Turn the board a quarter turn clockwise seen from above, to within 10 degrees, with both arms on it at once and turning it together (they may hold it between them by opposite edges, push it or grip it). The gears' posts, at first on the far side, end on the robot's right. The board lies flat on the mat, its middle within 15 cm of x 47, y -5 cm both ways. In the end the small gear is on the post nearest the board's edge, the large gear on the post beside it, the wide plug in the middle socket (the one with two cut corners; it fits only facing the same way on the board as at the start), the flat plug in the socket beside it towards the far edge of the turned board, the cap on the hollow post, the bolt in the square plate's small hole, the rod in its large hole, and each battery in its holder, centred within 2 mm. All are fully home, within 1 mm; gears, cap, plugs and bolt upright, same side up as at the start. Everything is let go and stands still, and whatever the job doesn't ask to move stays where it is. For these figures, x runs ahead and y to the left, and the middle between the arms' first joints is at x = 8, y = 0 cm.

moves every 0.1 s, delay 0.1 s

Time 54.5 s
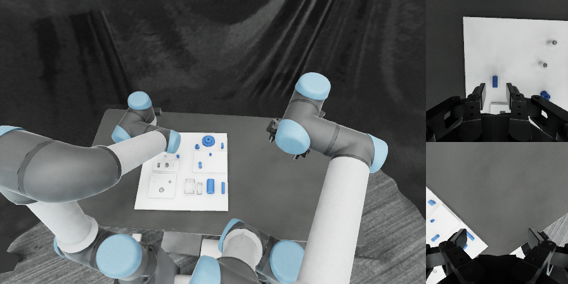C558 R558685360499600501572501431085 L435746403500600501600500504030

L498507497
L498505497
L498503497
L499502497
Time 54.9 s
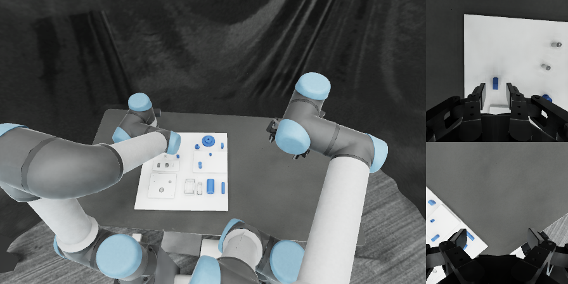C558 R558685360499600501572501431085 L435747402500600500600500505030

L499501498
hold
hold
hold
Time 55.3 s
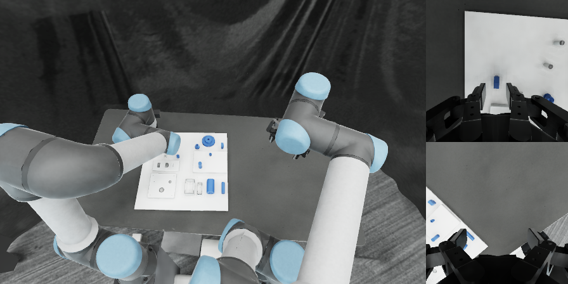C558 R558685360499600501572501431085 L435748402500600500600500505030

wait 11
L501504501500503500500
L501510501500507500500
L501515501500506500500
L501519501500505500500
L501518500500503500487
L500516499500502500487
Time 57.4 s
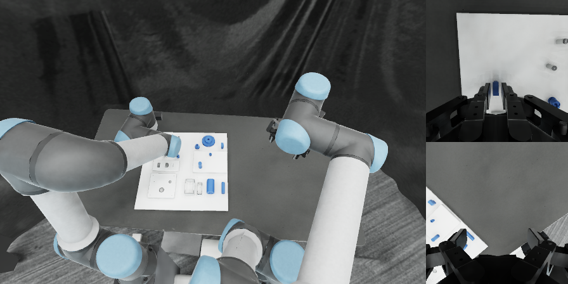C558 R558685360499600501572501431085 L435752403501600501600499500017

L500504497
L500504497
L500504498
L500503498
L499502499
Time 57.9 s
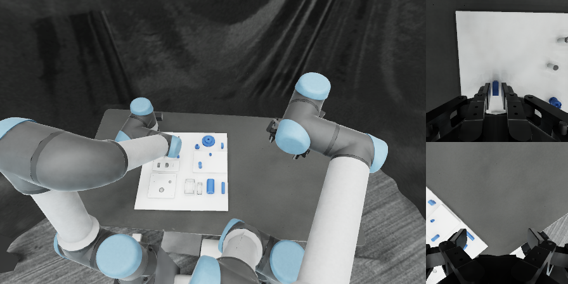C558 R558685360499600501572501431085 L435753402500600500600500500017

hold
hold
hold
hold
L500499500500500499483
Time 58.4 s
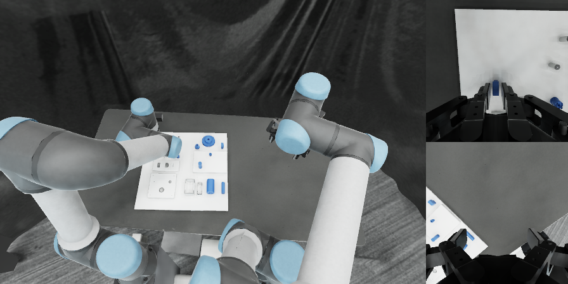C558 R558685360499600501572501431085 L435753402500600500600500500017

L500499500500500499483
L500499500500500499483
hold
L500492499500500499491
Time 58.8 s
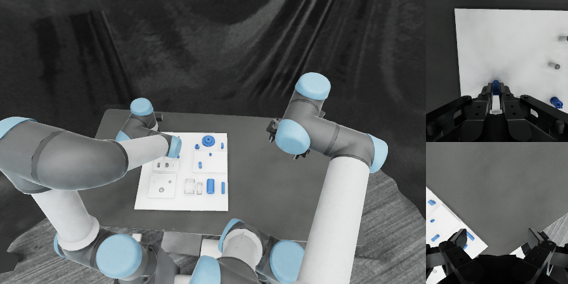C558 R558685360499600501572501431085 L435753402500600500600500500009

L501485497499500499491
L503482483494501494491
L505481470488501489491
L507486456482502483491
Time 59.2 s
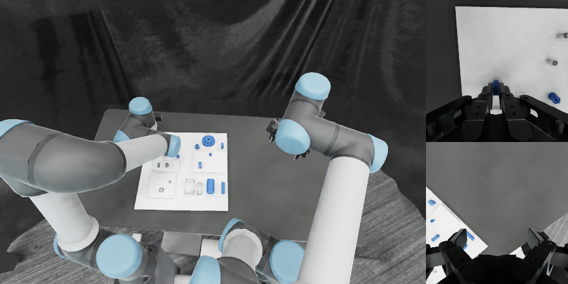C558 R558685360499600501572501431085 L435751399503600497600497500009

L508492445478502479491
L508498452481502481491
L507502461484501485491
L505503475490501490491
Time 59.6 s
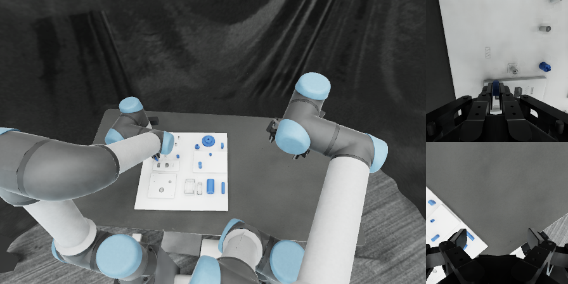C558 R558685360499600501572501431085 L437749387519596480598481500009

L503503485494500494491
L501502492497500497491
L500502496
L500501498
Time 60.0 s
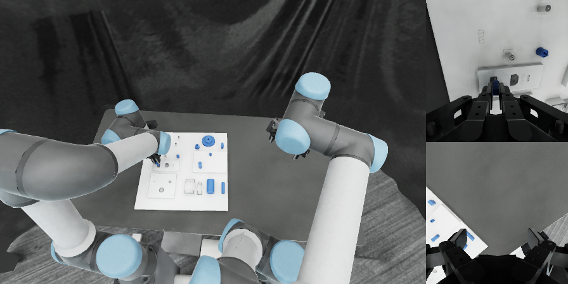C558 R558685360499600501572501431085 L438750384524594476597476500009

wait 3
L500502499
L500504499
L500504500
L500504500
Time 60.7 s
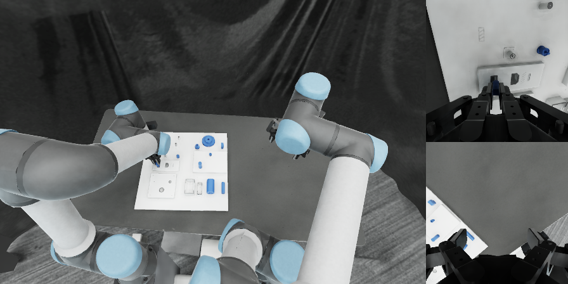C558 R558685360499600501572501431085 L438750383524594475597476501009

L498503502
L496502503
L497501505501500502491
L498501506503500503491
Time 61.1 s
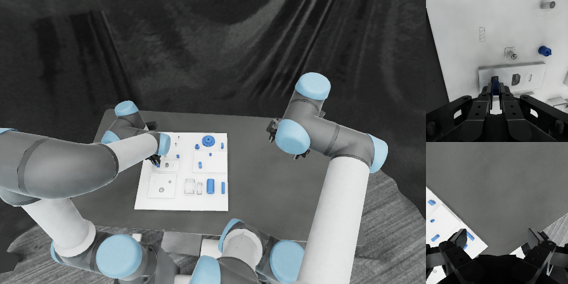C558 R558685360499600501572501431085 L438751384524594475597476501009

L500501505508500508491
L502501503514500513491
L503501501519500517491
L503500499522500520491
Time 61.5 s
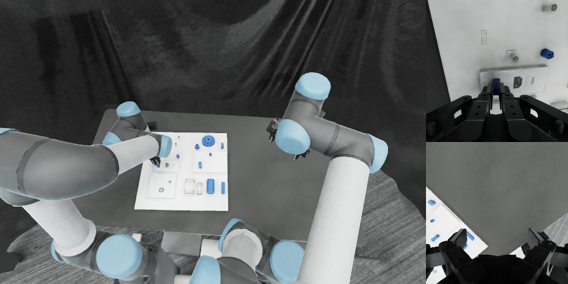C558 R558685360499600501572501431085 L438752384517597481598483499009

L503501498520500517491
L503501498517500514491
L502502499512500509491
L501503499507500506491
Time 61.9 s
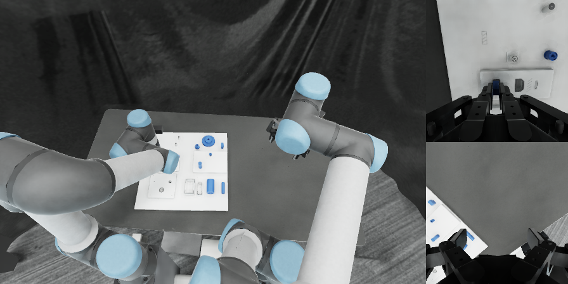C558 R558685360499600501572501431085 L439753383503600496600497498009

L501502500504500503491
hold
hold
hold
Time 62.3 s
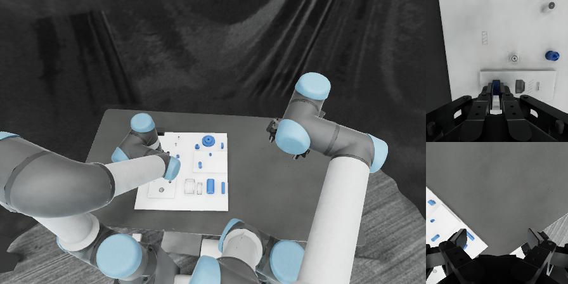C558 R558685360499600501572501431085 L439753383500600499600500498009

hold
hold
L500500500501500500514
L500500500501500500510
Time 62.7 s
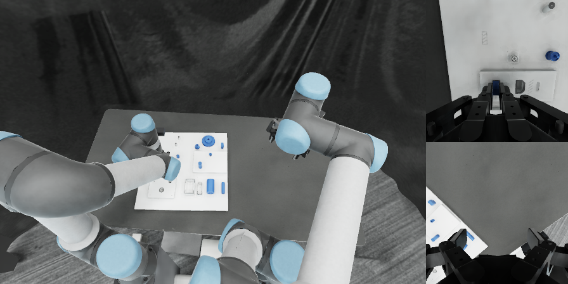C558 R558685360499600501572501431085 L439753383500600499600500498009

L500491500500500500510
L500483500500500500510
L501479501500500500508
L502477502
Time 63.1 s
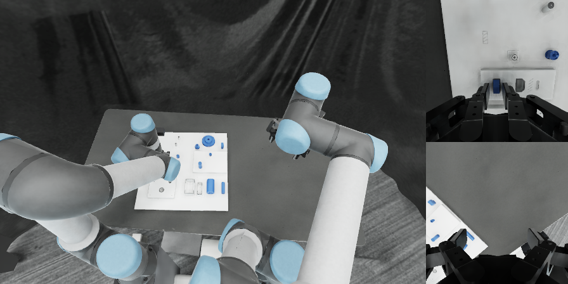C558 R558685360499600501572501431085 L439751383500600499600500498019

L514482509500500500508
L526487515500500499508
L547493525501500499513
L564498534501500499512
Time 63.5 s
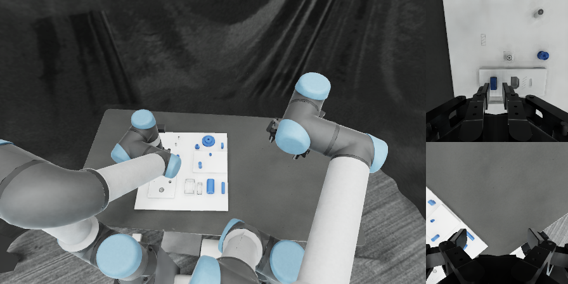C558 R558685360499600501572501431085 L442747385500600500600500498024

L564502533501500500508
L559505530500500500505
L542504521
L527503514
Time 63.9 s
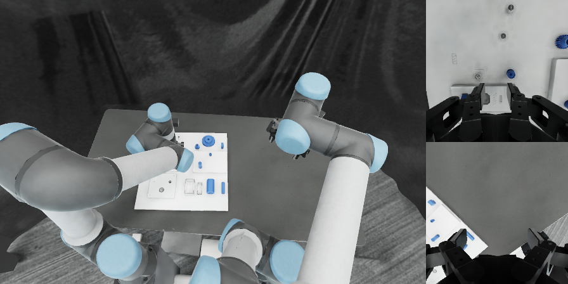C558 R558685360499600501572501431085 L456748393500600500600500498031

L515502508
L508501505
L504501503
L502500502
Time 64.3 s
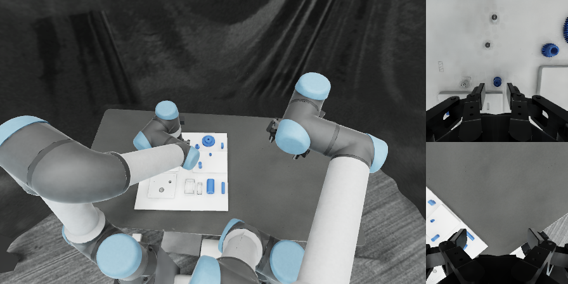C558 R558685360499600501572501431085 L459748394500600500600500498031

hold
hold
hold
hold
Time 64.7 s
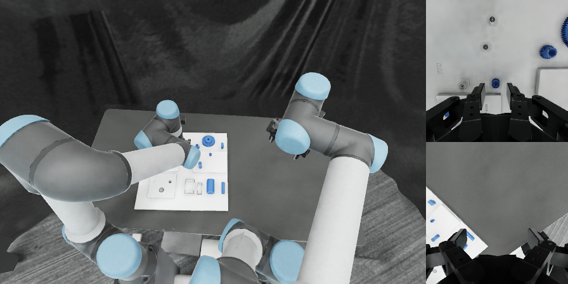C558 R558685360499600501572501431085 L460748395500600500600500498031

hold
L499506499
L499511499
L499517499
L499520499
L499518499500500500490
L499515499500500500490
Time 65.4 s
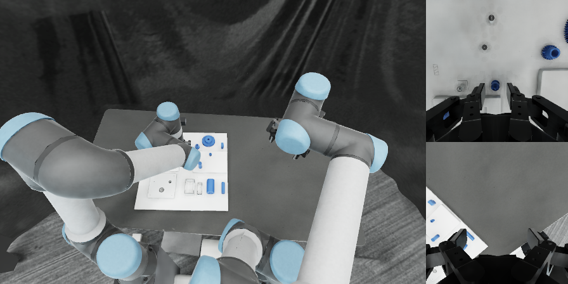C558 R558685360499600501572501431085 L460752395500600500600500498031

L499511499500500500490
L499507499
L499505499
L499503499
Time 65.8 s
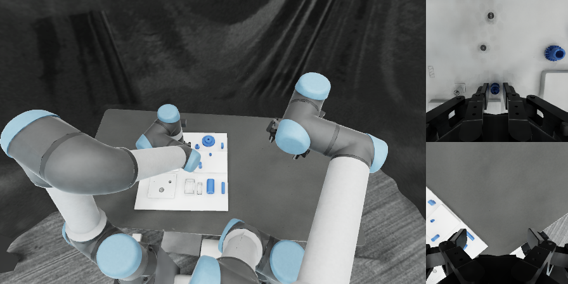C558 R558685360499600501572501431085 L460754395500600500600500498021

L499502499
L498502499
L498502499
L499501499
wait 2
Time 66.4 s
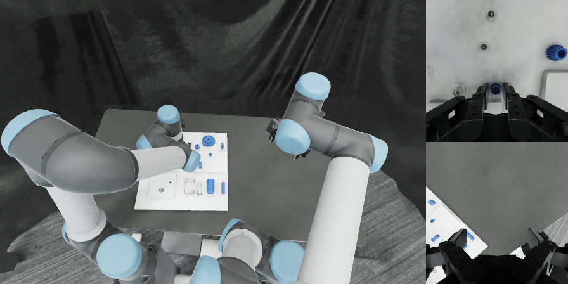C558 R558685360499600501572501431085 L460755395500600500600500497021

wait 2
L500500500500500500479
L500500500500500500479
L500499500500500500479
hold
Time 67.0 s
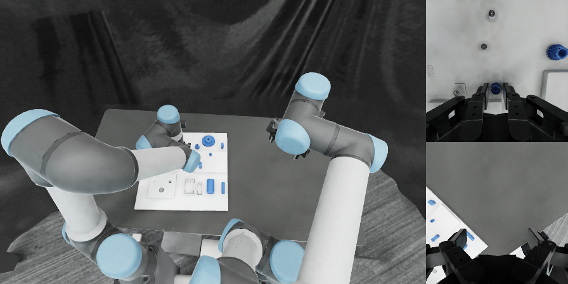C558 R558685360499600501572501431085 L460755395500600500600500497013

L496490500502500499487
L491480500504500499488
L475477498511500498488
L459477497517500497488
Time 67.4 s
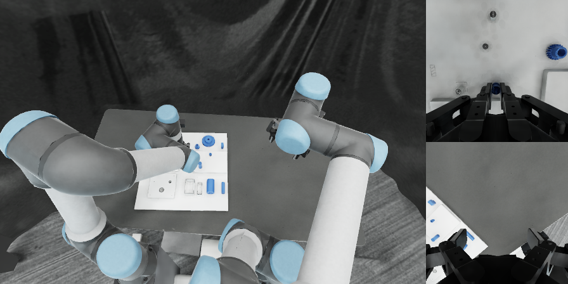C558 R558685360499600501572501431085 L458752394501600502600499498012

L455486497519500497490
L456494497518500497490
L468498498513500498490
L479499499509500499490
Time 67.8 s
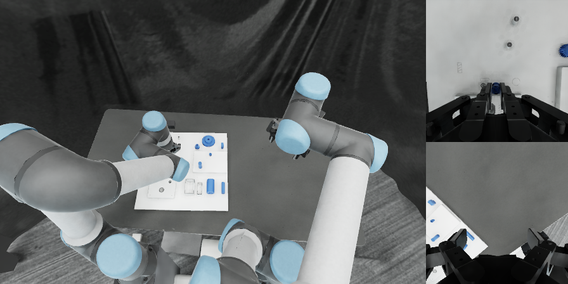C558 R558685360499600501572501431085 L448749393503599516600498497012

L488499499505500499490
L494499500
L497499500
L499499501
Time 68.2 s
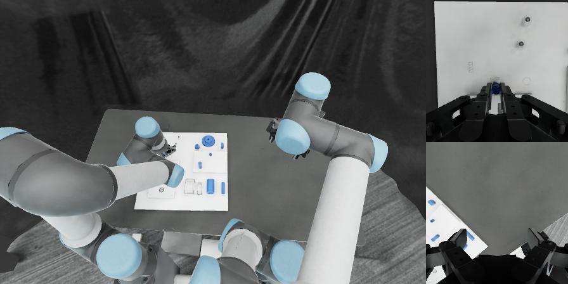C558 R558685360499600501572501431085 L446750393503598520600497497012

L499499501
hold
hold
hold
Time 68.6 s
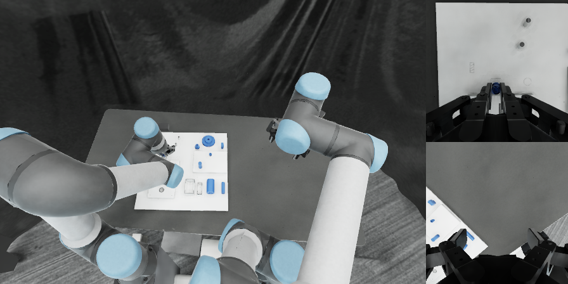C558 R558685360499600501572501431085 L445749393503598521600497497012

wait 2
L501502500
L501504499
L501505500
L501505499
L501505500
L501504501
L501504502495500501490
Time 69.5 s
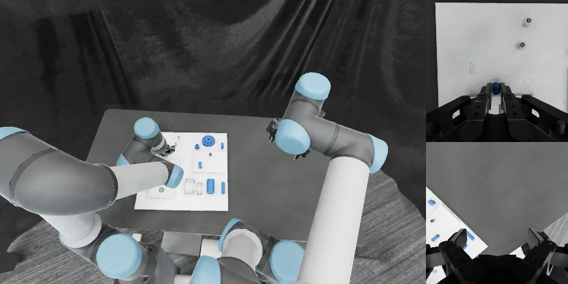C558 R558685360499600501572501431085 L445750393503598521600497497012

L501503503491500502490
L501503504487500502490
L501502503485500503490
L501502503484500503490
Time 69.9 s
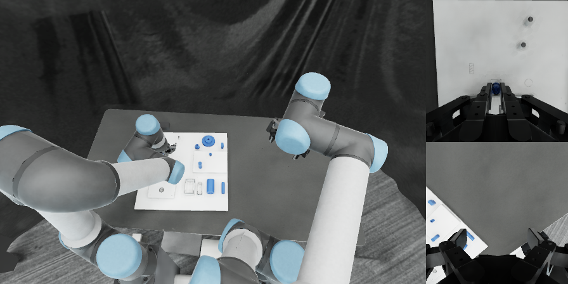C558 R558685360499600501572501431085 L445751394502599514600498497012

L501502502484500503490
L501502501488500502490
L501503501492500501490
L501503500495500501490
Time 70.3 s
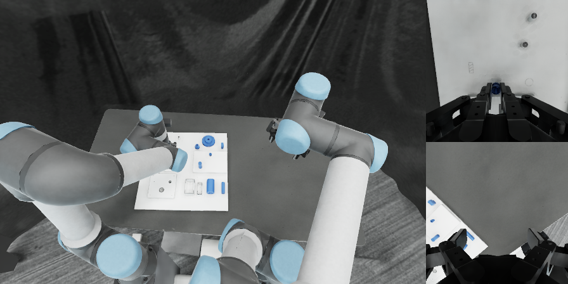C558 R558685360499600501572501431085 L445751394500600502600500497012

L501502500
L501502500
hold
hold
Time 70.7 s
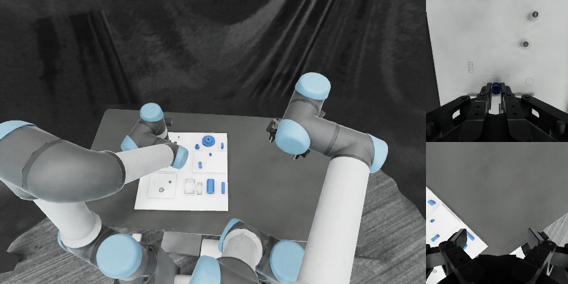C558 R558685360499600501572501431085 L445751394500600500600500497012

hold
hold
hold
hold
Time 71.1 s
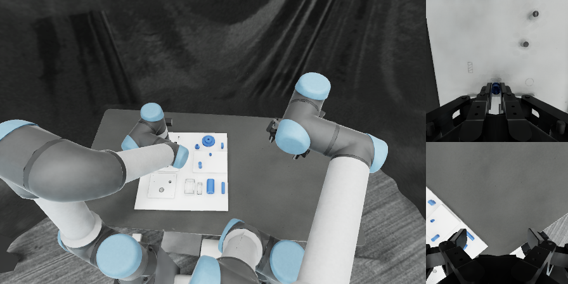C558 R558685360499600501572501431085 L446751394500600500600500497012

L500500500500500500514
L500500500500500500512
L500491500500500500512
L500482500500500500512
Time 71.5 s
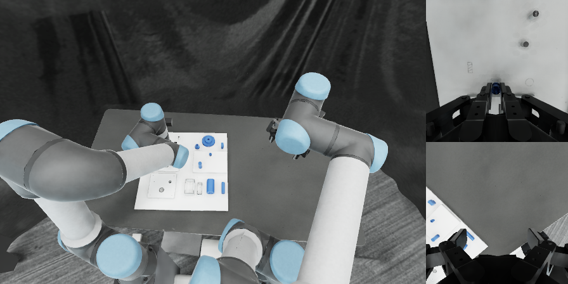C558 R558685360499600501572501431085 L446752394500600500600500497014

L500478500500500500509
L501476501
L514481505
L528486509
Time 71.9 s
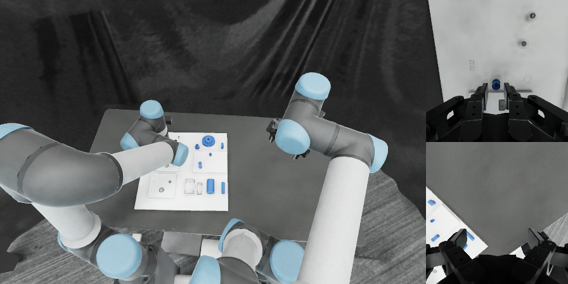C558 R558685360499600501572501431085 L446747394500600499600500498024

L553491517501500499510
L574494524501500499511
L588500529501500499511
L596504531501500500511
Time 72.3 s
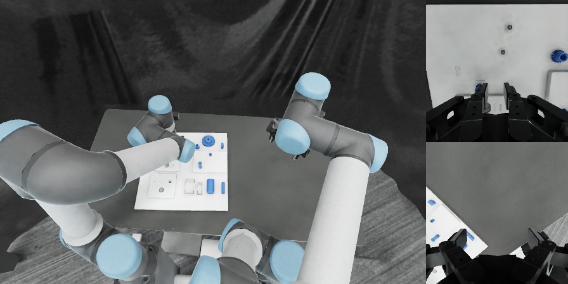C558 R558685360499600501572501431085 L458745399500600500600500498029

L584510527500500500505
L570515521
L548513514
L529510508
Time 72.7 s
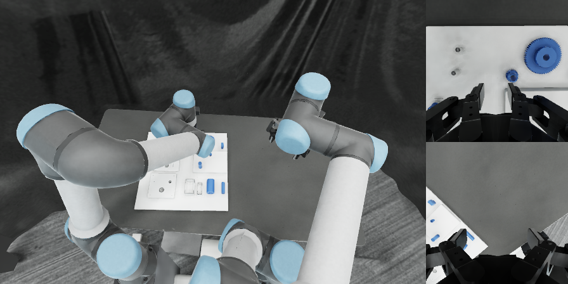C558 R558685360499600501572501431085 L477747406500600500600500498034

L516506504
L508503502
L505501501
L503500501
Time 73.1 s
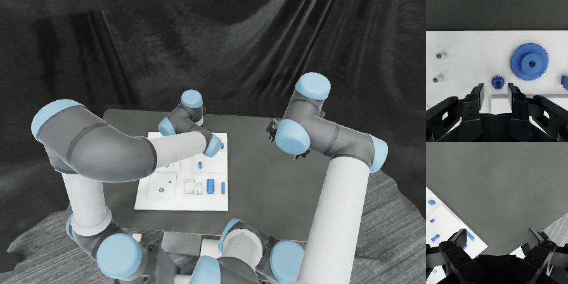C558 R558685360499600501572501431085 L481749407500600499600500498034

L502500501
hold
hold
hold
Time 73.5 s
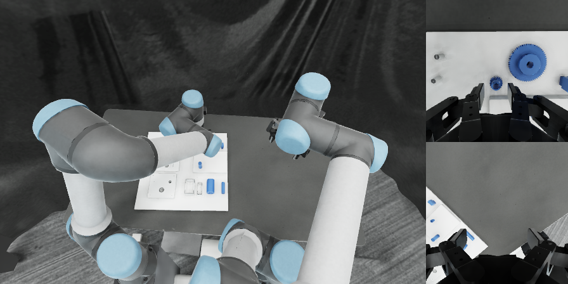C558 R558685360499600501572501431085 L481749408500600500600500498034

hold
L500503499
L500507499
L500510499
L499513499
L499512499500500500490
L498511499500500500490
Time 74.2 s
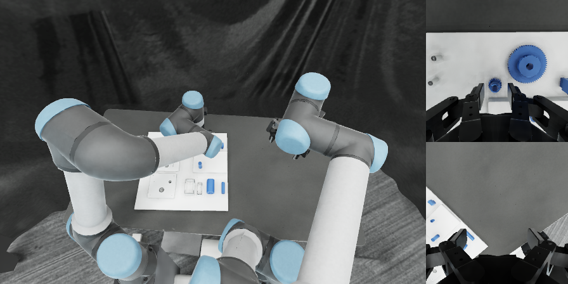C558 R558685360499600501572501431085 L482751408500600500600500498034

L498508498500500500490
L498506498
L498504498
L498503498
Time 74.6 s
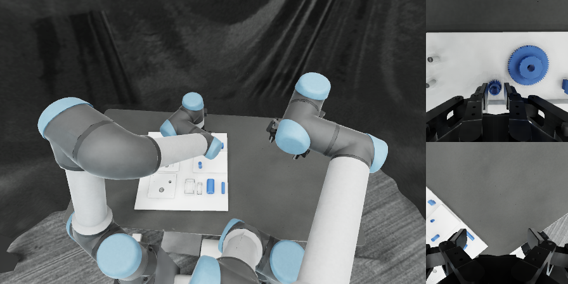C558 R558685360499600501572501431085 L482752408501600500600499498024

L498502498
L498502498
L498501498
hold
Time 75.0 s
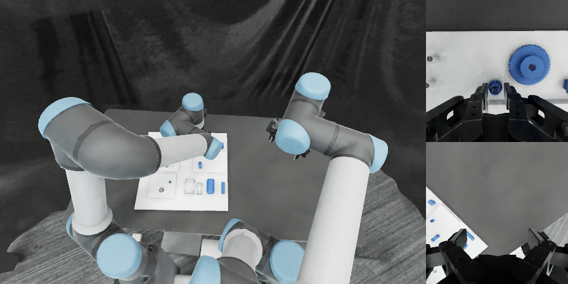C558 R558685360499600501572501431085 L482753407500600500600500498024

hold
hold
hold
hold
L501499501500500500476
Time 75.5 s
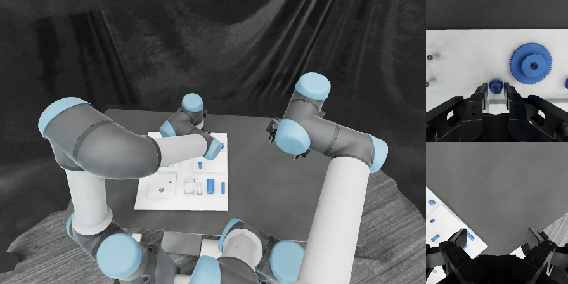C558 R558685360499600501572501431085 L481753407500600500600500498024

L501499501500500500476
L501498501500500500476
L501498501
L497489503501500500485
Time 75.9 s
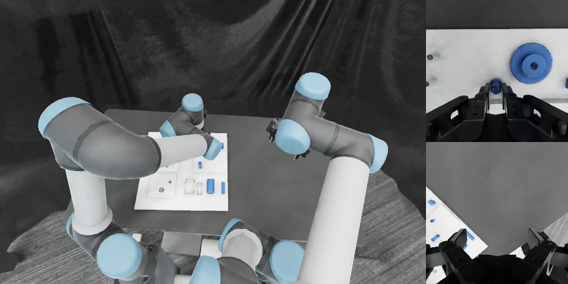C558 R558685360499600501572501431085 L481753407500600500600500498014

L493479505503500500486
L477475513508500498486
L462474520512500497486
L447482527517500496490
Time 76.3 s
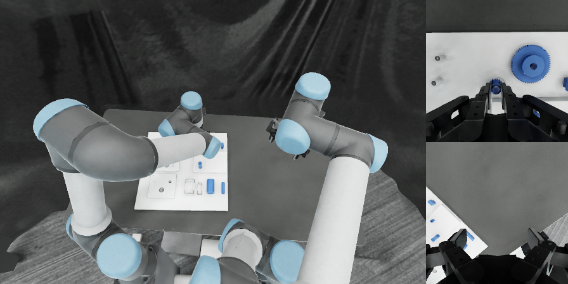C558 R558685360499600501572501431085 L479749409501600503600499497014

L436490532520500495490
L441497529518500496490
L449503524515500496490
L464503516510500498490
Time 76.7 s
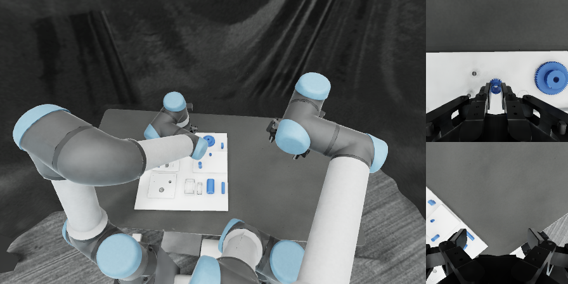C558 R558685360499600501572501431085 L465746416504598518600496497014

L477503509506500499490
L487503504503500500490
L492503501
L495503500
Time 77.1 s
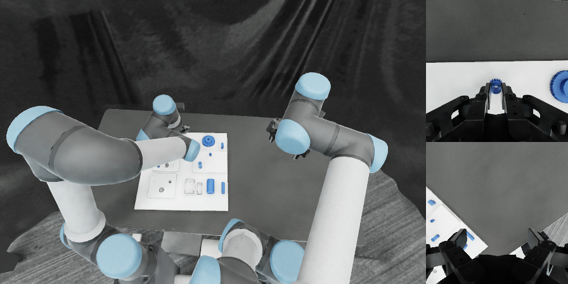C558 R558685360499600501572501431085 L460746418505597523600495496014

L497503500
L498502499
hold
hold
